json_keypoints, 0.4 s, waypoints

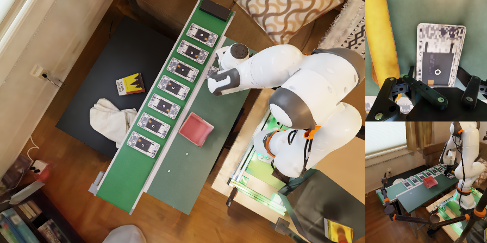R 376 -185 292, 1 0 -100, -13 99 0, 89. Camera 374 217 1407, 5 -8 -100, -85 -52 0
{"arm": {"points": [375.1, -185.9, 411.6, 382.6, -239.3, 291.4, 368.9, -131.3, 291.8]}}

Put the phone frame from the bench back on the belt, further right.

{"arm": {"points": [375.6, -185.0, 414.6, 379.4, -214.3, 294.6, 371.9, -155.1, 294.7]}}
